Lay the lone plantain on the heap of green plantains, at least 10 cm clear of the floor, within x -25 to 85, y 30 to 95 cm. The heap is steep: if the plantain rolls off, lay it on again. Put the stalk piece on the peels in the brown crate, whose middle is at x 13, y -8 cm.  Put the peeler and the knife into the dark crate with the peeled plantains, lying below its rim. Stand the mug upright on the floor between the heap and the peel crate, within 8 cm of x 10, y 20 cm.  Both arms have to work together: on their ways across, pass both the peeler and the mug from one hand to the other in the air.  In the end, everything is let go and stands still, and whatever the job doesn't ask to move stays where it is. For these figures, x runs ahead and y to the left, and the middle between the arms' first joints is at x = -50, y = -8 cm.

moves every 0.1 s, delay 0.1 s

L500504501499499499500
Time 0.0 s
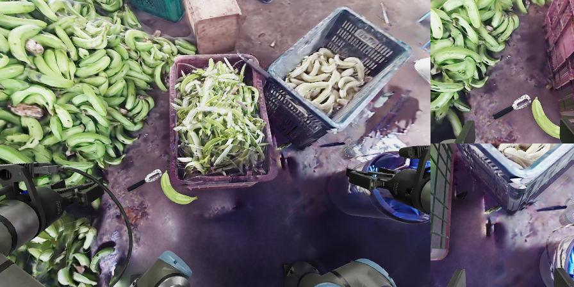C572 R609636273499590543600500502087 L426631265499587549600498506087

L500514505497497495500
L502530511493495490500
L504546516489492486500
L509560518484490484500
L514571518480487483500
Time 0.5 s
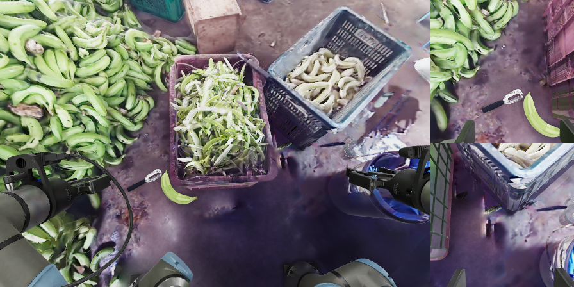C572 R609636273499590543600500502087 L427643270508592540598486514087

L521579515477486483500
L526583511475485485500
L531584505473485487500
L534582498473486491500
L535576492473487494500
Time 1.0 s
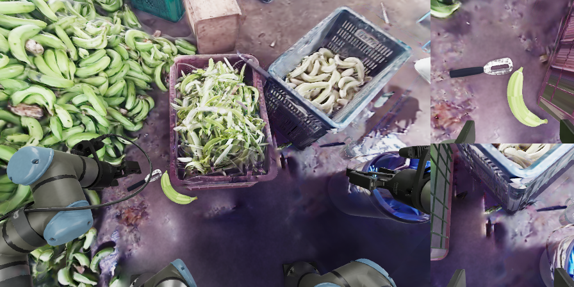C572 R609636273499590543600500502087 L437680275525597506586475544087

L533567487476489497500
L529556486479491498500
L522542487484494500500
L514526491490497500500
L506511496496499500500
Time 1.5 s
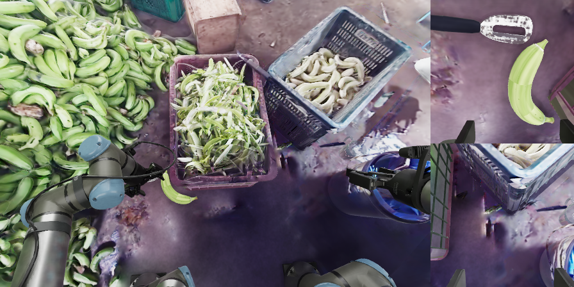C572 R609636273499590543600500502087 L450706269530593478577490563087

L502503499
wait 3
R498498503
R494493511499497499500
R486486525498494499500
R479481539497490498500
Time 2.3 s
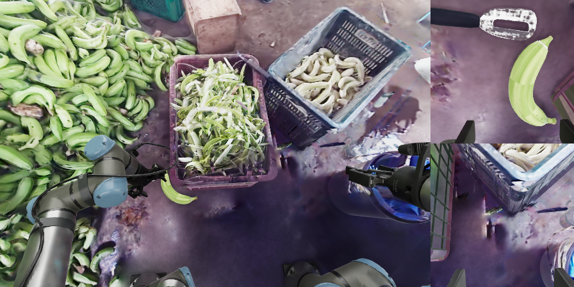C572 R607634275499590543600500504087 L451708268530592477577491563087

R472479552496488498500
R467480563496486498500
R461484573495484498500
R457490581495483498500
R454498587495482498500
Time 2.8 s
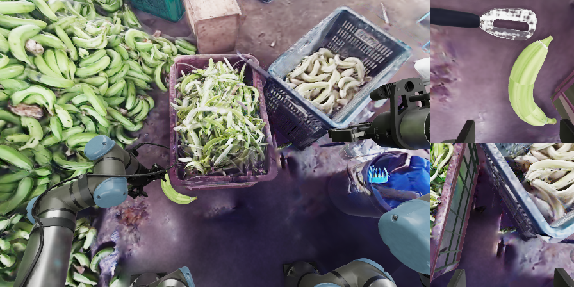C572 R593626303493593536597498525087 L451708268530592477577491563087

R453508589496482498500
R453518589496481498500
R455527586496482499500
R458534581496483500500
R462538571497484500500
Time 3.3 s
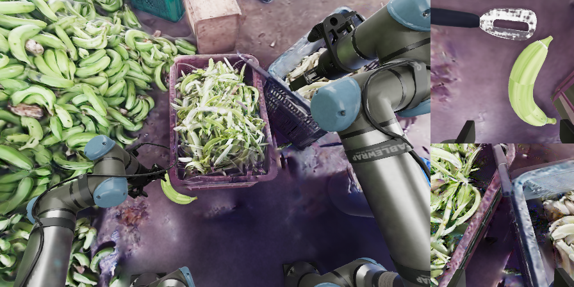C572 R572632343486595527586498552087 L451708268530592477577491563087

R468539561497486500500
R474536548498489500500
R480529536498492500500
R488519521499495500500
R494509509
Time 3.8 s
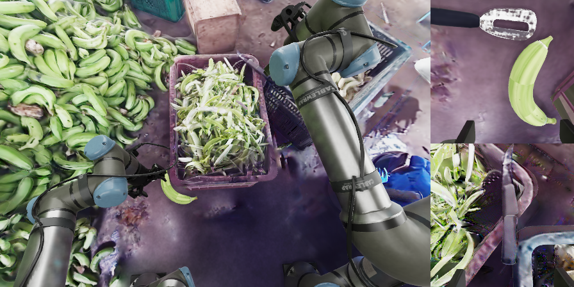C572 R560647367482596521574500567087 L451708268530592477577491563087

R498503502
hold
hold
hold
hold
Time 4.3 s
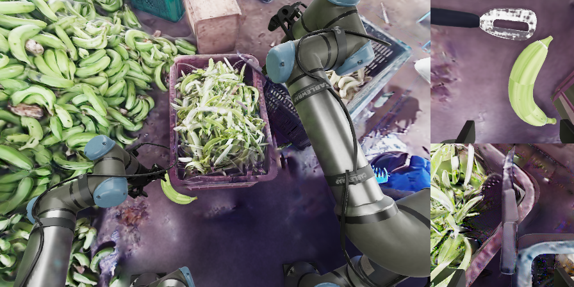C572 R559648368481596520574500568087 L451708268530592477577491563087

R496502504499501499460 L502504501500500500478
R493503508498502498460 L503509502500499500478
R491504511497503498460 L505512502499499500480
R492505511497503498469 L505512501499499500495
R492505511497503498484 L505512501
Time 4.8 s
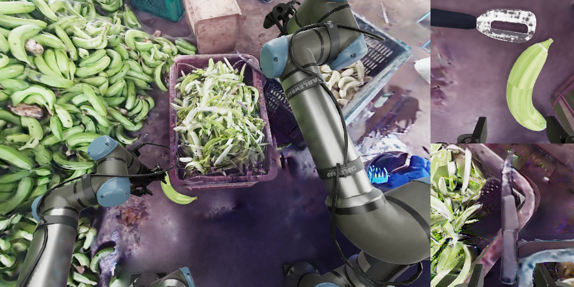C572 R556649371483597518575501566051 L453711269530592476576491564065

R492505511498503497493 L505512501
R491506511498503497500 L505512501
R491506511498503498500 L505512500
R492507511497503498500 L505512500
R493507510497503498500 L505512500
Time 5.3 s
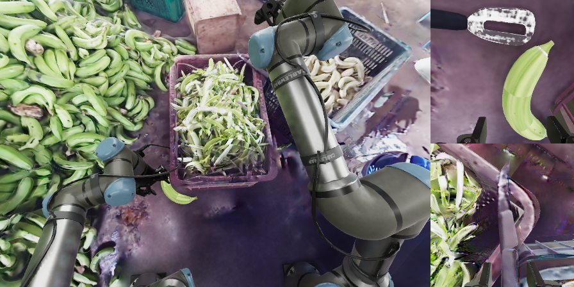C572 R552651376488598515578500562039 L455716270530592476576491564065

R493509509498503498500 L505512500
R493510509498503498500 L505513499
R495512507 L505513498
R496513505 L504512498
R498515502 L504512498
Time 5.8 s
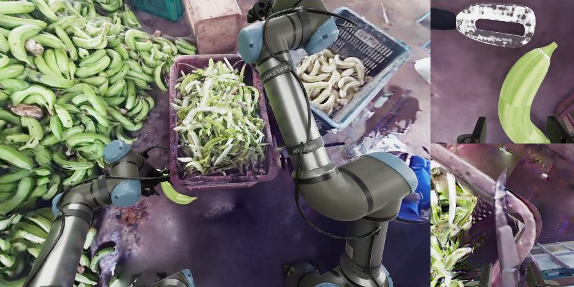C572 R549656380491599512581500559039 L457722269530592476576491564065

R498514502 L504512498
R500510502 L505512497
R500506501 L504512497
R500502501 L504512496
R500502500 L504512496
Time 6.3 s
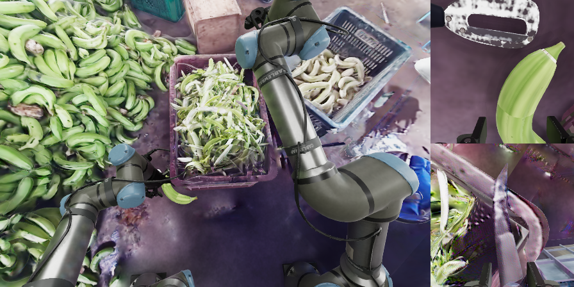C572 R549662381491599512581500559039 L459727268530592476576491564065

R502500498 L504510497
R503500496 L503508498
R505497495 L502506498
R505497495 L501504498
R504497497501500500460 L501502499500500500460
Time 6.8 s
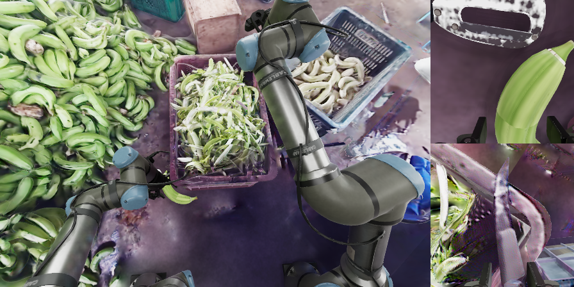C572 R549663380491599512581500559039 L460731267530592476576491564065

R502497498501500500460 L500500500500500500460
R502497500500500500461 L500500500500500500460
R501498500500500500475 L500500500500500500460
R501498500500500500475 L500500500500500500460
R501501500500500500475 L500500500500500500460
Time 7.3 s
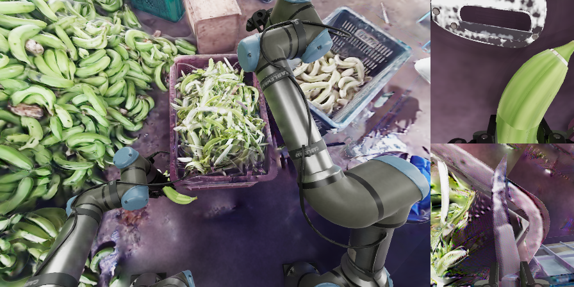C572 R550662379491599512580500559024 L460731267530592476576491564042

R501495500 L500496500500500500460
R501493500 L500492500
R501488500 L499482500
R502486500500501500490 L499474501
R509480497501504501490 L495462501501504500490
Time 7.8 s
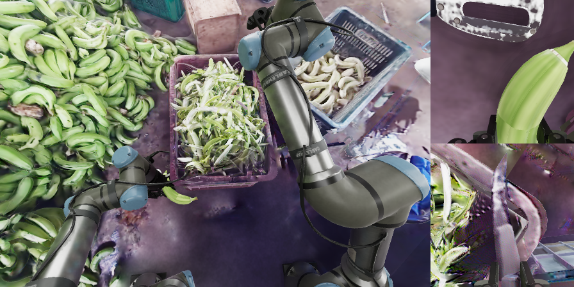C572 R550659379491599512580500559024 L460728267531592476576491564042

R516476494502507501490 L492455501501508500490
R528469490505512502490 L485447500501514501490
R534465488506515502490 L482444499500517501490
R542464484507518503490 L478441499500521501490
R544463483508519503490 L478439499500522500490
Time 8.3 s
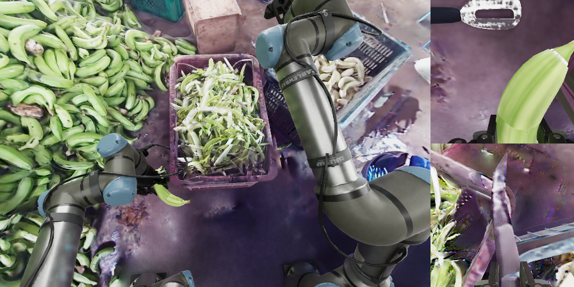C572 R561646375491598520589499546024 L455706267526592471587492549042

R547463482508520503490 L477439499501523500490
R547462483508519503490 L477439499501522500490
R541467485507517502490 L479447499500520500490
R536472487506515502490 L481453499500517500490
R524481491504511502490 L487469499500512500490
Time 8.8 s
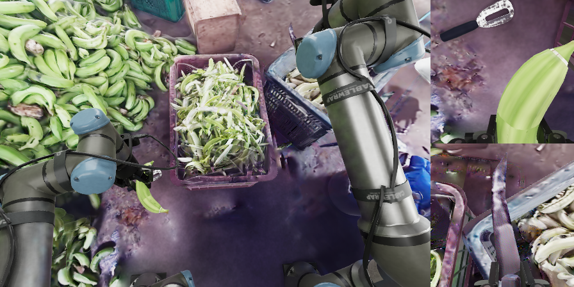C572 R582629367495594534599499516024 L445678266514592464599491515042

R517487494503507501490 L491477500501508500490
R507494497501503500490 L496490500500504500490
R504497499 L498494500
hold
hold
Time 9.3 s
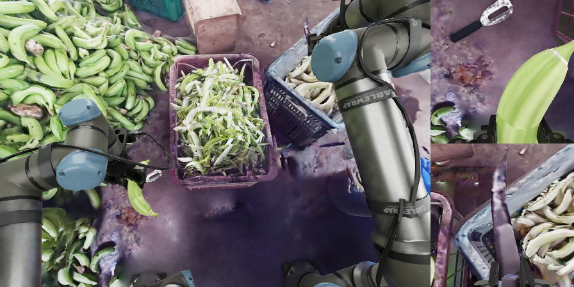C572 R586626365497593537600500510024 L442672266511592463599491507042

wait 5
L497501502501501501490
L489503508502505502490
L478507517504511503490
L466510525506517504490
L456510533507522506490
L447509538507525508490
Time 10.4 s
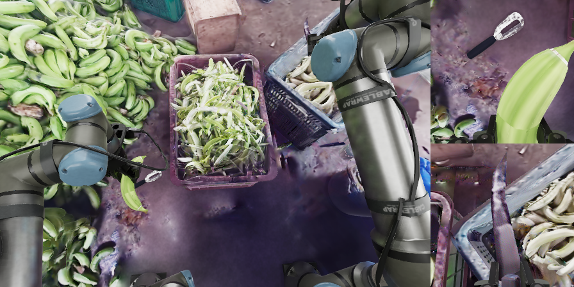C572 R586626365497593537600500509024 L433675273502595467599495491042

L442508541505528509490
L438506542504529511490
L437503541502529512490
L438500539501527513490
L441497535499525513490
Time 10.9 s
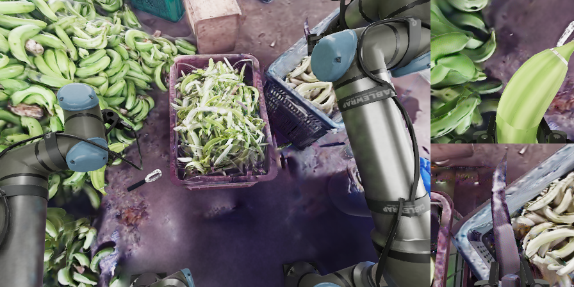C572 R586626365497593537600500509024 L404677294471594481582514445042

L446495531497522513490
L453494526496519513490
L461494521496515511490
L471495514497511508490
L482497508498506505490
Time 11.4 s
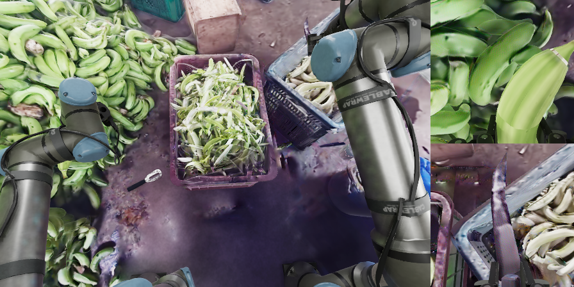C572 R586626365497593537600500509024 L384674305450586488559524423042

L492498503499503502490
L497500501
hold
hold
hold
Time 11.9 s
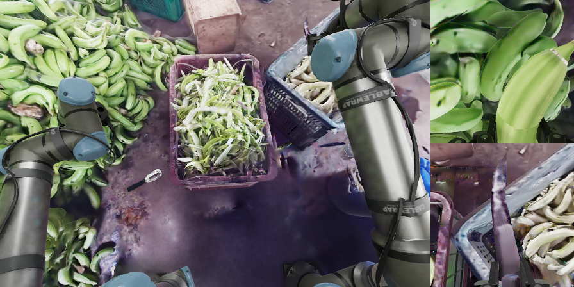C572 R586626365497593537600500509024 L381674306448585489557524421042

hold
R505505505500503501490
R521518518498511504490
R544537534496523507490
R568556547493534510490
R586571550492540511490
R598581547492543512490
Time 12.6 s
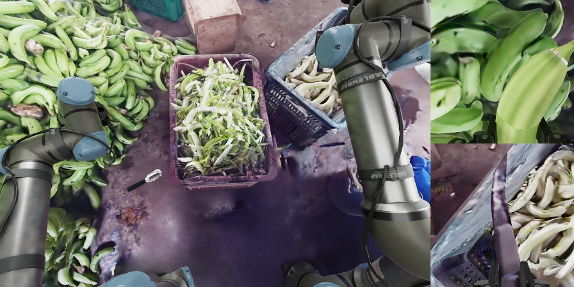C572 R609644380499595531595510471024 L381674306448585489557524422042

R602585537492543512490
R596579527493540511490
R580566517494532508490
R551544508496521505490
R522520502498509502490
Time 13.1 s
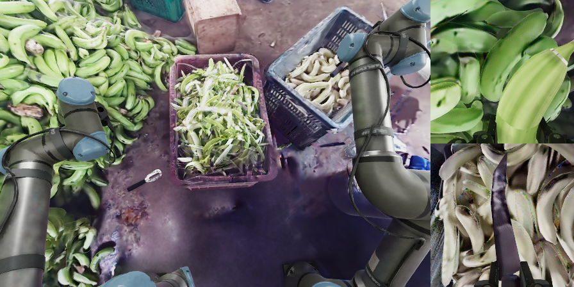C572 R646675392499598522564517425024 L381674306448585489557524422042

R505505500
hold
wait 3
R500505500 L500505500
R500509500 L500511500
R500513500 L501516499
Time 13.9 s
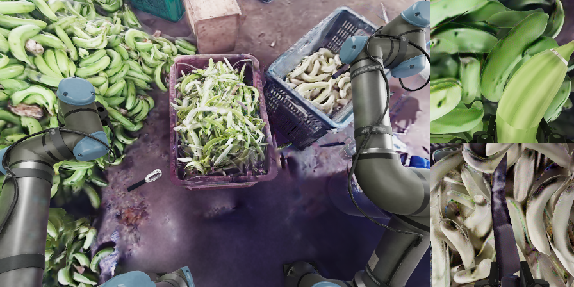C572 R650679392499598520560517422024 L381675306448585489557525422042

R500511500 L501517499
R500511500 L501516499
R500509500 L501516499
R500507500 L501513499
R500505500 L501511499
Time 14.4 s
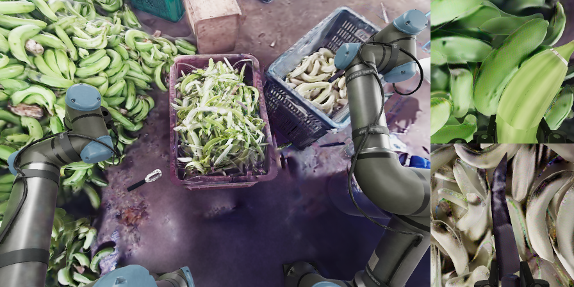C572 R650686392499598520560517422024 L381681306448585489557525422042

R500502500 L500507499
R500501500 L501506499
R500498500501500500514 L501503499500500500514
R500497500501500500511 L501502499500500500514
R500496500501500500511 L501501499500500500514
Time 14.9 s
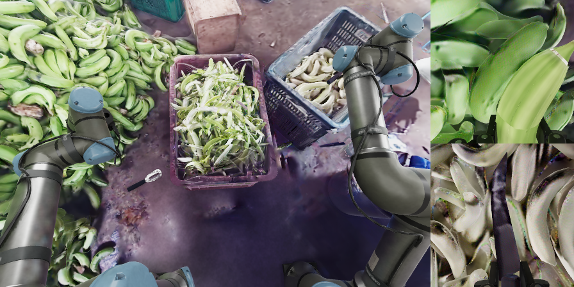C572 R650688392499598520560517422027 L381684306448585489557525422044

R500497500501500500506 L501501499500500500509
R500494499 L503498500
R500492498 L504494501
R500484496 L508487502
R500477496 L510481502
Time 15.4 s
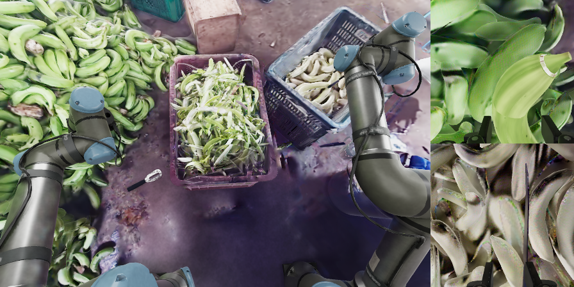C572 R650685391499598521560517422035 L382683306448585489557524422055

R501471494 L512477503502498500500
R501471493500499500500 L511476503504496499500
R501475492499498500500 L508480504507492498500
R501480493 L504484503510490497500
R501487494499498499506 L499489503513487496500
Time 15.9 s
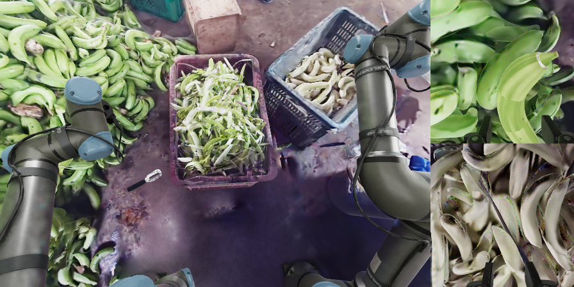C572 R650674389499598520561517423035 L387674308450586490562528427055

R501492494499498499506 L496491502514485495500
R501492494499497499508 L494493503515484495500
R500492494499497499500 L494492503515484495500
R500492494499497499505 L494493503515484495500
R501492494499497499500 L495494502515484494500
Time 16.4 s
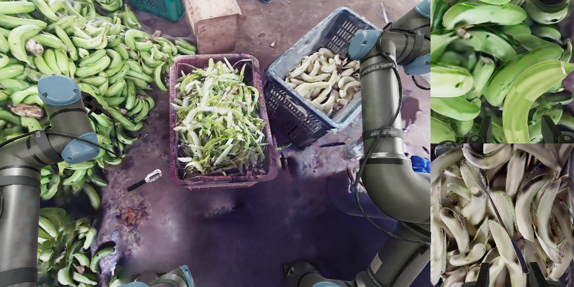C572 R650670386499598518565515425044 L385671309458591500580536452055

R501492494499497499505 L495494502515484495500
R501492494499497499500 L494493502515484495500
R501492494499497499505 L494494502515484495500
R501492494499497499500 L494494502515484495500
R502492493499497499506 L495494502515485495500
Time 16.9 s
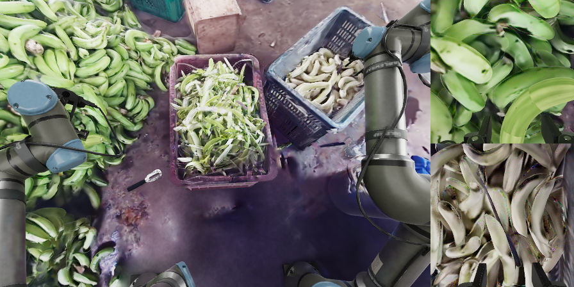C572 R650667383499599517568512428050 L382668310465593512591537483055

R502492493499497499500 L494493502515484495500
R502492494499497499506 L494494502515484495500
R501492494498497499500 L494494502515484495500
R501492494498497499505 L495494502515485495500
R501493494499497499500 L494493502515484495500
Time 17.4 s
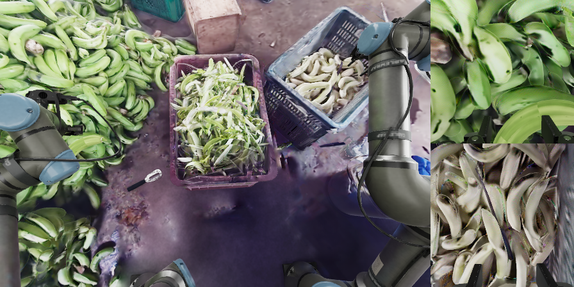C572 R651662380500599514572510432058 L379665312468591527594528518055

R501496494499497499505 L494493502515484495500
R501494494 L494494502515484495500
R501493494498498499506 L495494502515485495500
R501492494499497499500 L494494502515484495500
R502493494498497499506 L494493502515484495500
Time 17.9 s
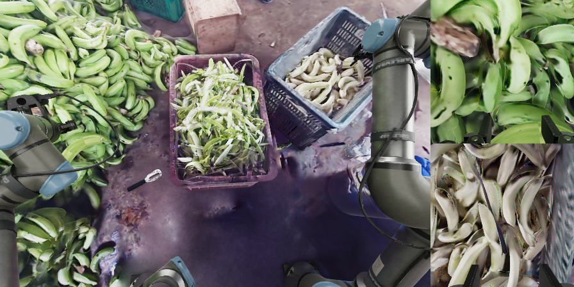C572 R651660377501599513575508434064 L377662313466586539589515544055

R501496494498497499500 L494493502515484494500
R502493494499497499505 L494493502515485494500
R501496494499497499500 L494493502515484495500
R501493494499497499505 L494494501514484495500
R501493494498497499500 L494494501514484495500
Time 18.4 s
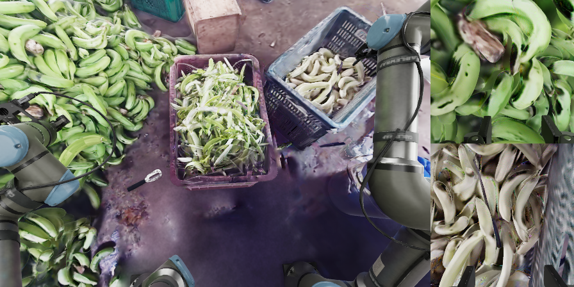C572 R652657374502599510578505438071 L374659314462578550575494566055

R501493494499497499505 L494494501515485495500
R501495494499497499500 L494493502515484495500
R501495494499497499505 L494493502515484495500
R501493494499497499500 L493493502515484495500
R501492494499497499506 L494495502515484495500
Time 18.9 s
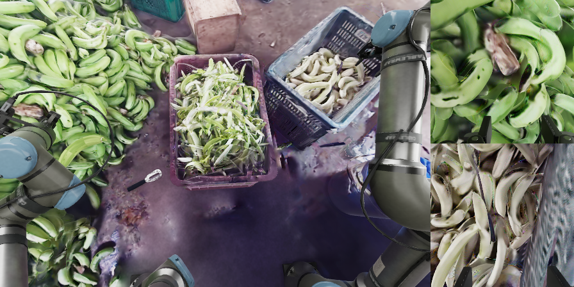C572 R652654372502600509581503441077 L371656315454569557555472579055

R501492494498497499500 L494495502515484495500
R501492494498497500506 L494495502514484495500
R501495494499497500500 L494496502514485495500
R500498495499498500500 L495496501512487495500
R501496496499498499500 L496497501511489496500
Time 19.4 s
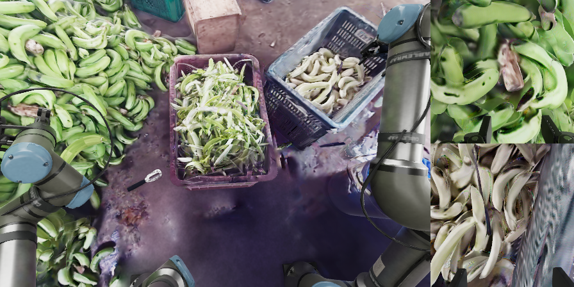C572 R652651368503600507584501446085 L368653316444558559530447580055

R501495497 L497498501508492497500
L498500501505494498500
R499502499 L499501500502497499500
hold
hold
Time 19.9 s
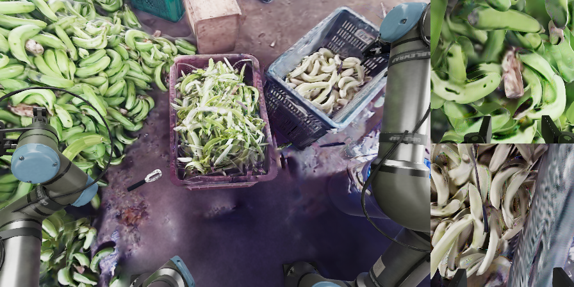C572 R653650368503600506584500446085 L367652316441555559521440577055

hold
hold
R502495492500499500500
R507483470498498500500
R512469441497496501500
R515461417496495502500
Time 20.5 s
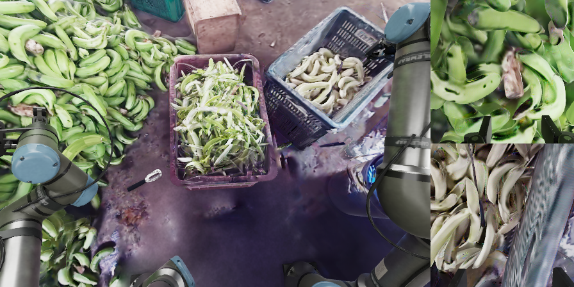C572 R654646361503600505585500448085 L367652316441555559521440577055

R513463407497494503500
R509472415497495502500
R504484441498497502500
R502493473
R501499493
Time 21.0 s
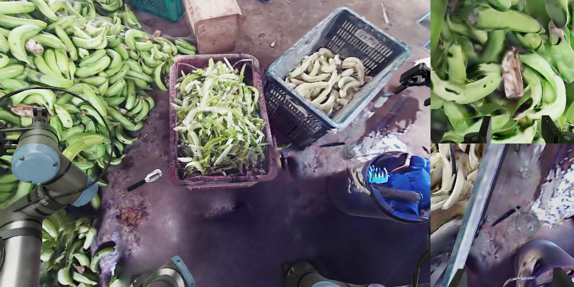C572 R658633327500600500589500454085 L367652316441555559521440577055

hold
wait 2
R509520501496499500500
R530567502489497503500
R555623495480495506500
R543597494484497506500
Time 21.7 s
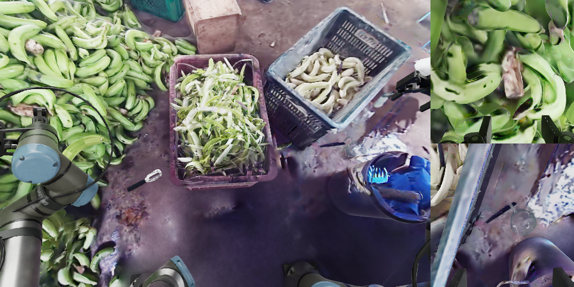C572 R668654326496599488590498457085 L367652316441555559521440577055

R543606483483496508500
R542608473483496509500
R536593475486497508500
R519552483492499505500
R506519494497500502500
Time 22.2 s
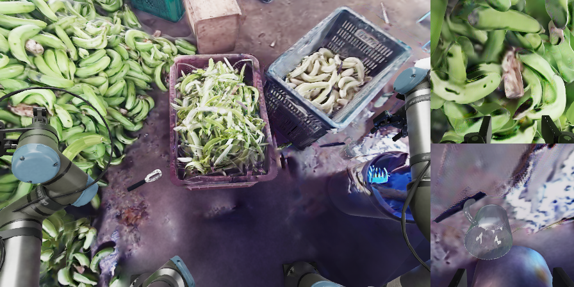C572 R683693318487594467592499462085 L367652316441555559521440577055

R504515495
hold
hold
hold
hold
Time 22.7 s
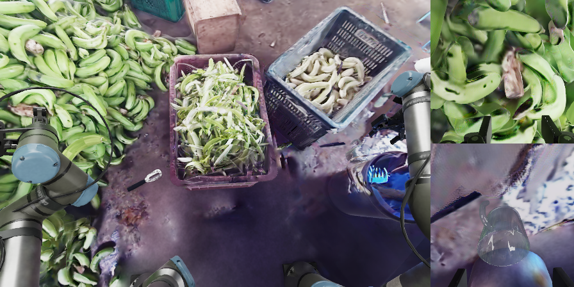C572 R684697316486592465592500462085 L367652316441555559521440577055

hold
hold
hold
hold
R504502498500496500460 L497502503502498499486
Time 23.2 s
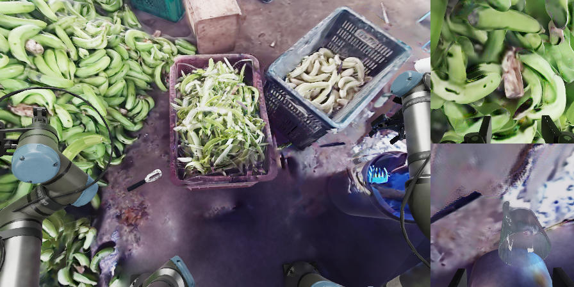C572 R684697316486592465592500462085 L367652316441555559521440577055

R509505495499493500460 L494504506504496499486
R512508493498491500460 L492505508505495498487
R512509493498492501463 L491504508505495499500
R511510493498492501479 L491504508504496499500
R511510493498492501488 L491504508504496499500
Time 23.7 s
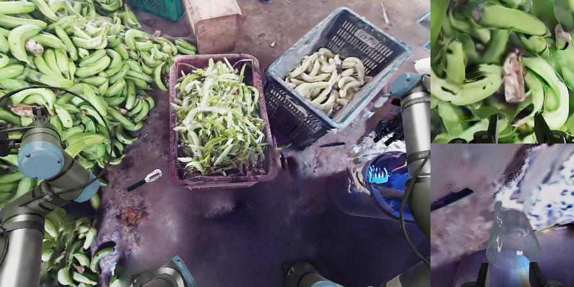C572 R688700314489592462596500473034 L364655319438553558515435575041

R511511493498492500500 L492504508504496499500
R511511493498492500500 L492504508504496499500
R511511493498492500500 L491505508503497499500
R510511492498492501500 L491504508503497499500
R510512492499493501500 L491505507503497499500
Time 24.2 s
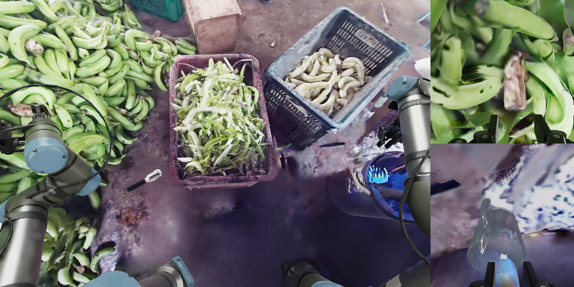C572 R693704311495591458599499486032 L360657322436551557510431572041

R509513492499494501500 L491504507502498499500
R508513493499495500500 L491505508
R508512493498495500500 L491504508
R506513492498496500500 L491506507
R505514492499497500500 L491505507
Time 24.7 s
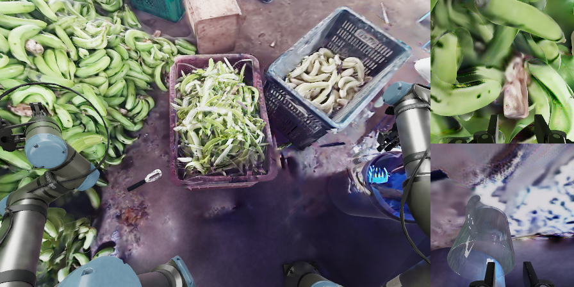C572 R696709308498590456600500494032 L357660326435551557508430571041

R502515492 L490505508
R502513493 L491504508
R501512493 L491505508
R501513493 L491505507
R501510494 L492504506
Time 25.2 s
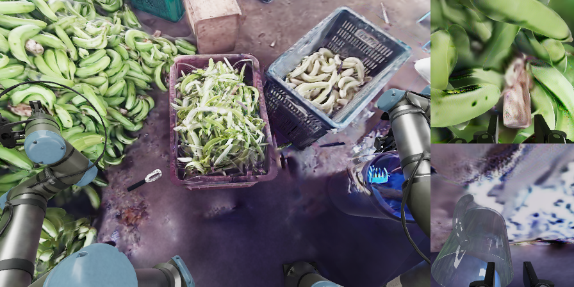C572 R697715305498590456600500496032 L353663329435551557508430571041

R501507496 L493502505
R501504497 L496501504
R501504497 L496501503
R501502498500499500468 L498500501501499500460
R501500499500499500468 L499499501501499500460
